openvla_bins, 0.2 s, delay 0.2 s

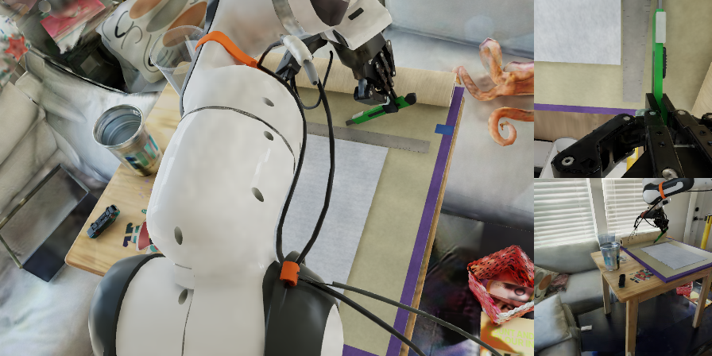R 202 -121 800, 52 61 60, 36 -79 50, 8. Camera 724, -22 -52 -82

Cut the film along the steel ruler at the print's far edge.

129 128 127 128 128 128 1
